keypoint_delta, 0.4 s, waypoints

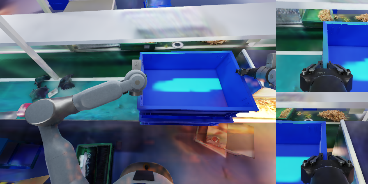R 569 627 507, 3 71 70, 100 0 -5, 12. L -26 640 502, 3 75 66, 100 0 -4, 12. Camera 979, -5 86 51, 100 6 0

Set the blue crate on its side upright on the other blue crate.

R499518500512501498488502499 L499518499488501501512501500
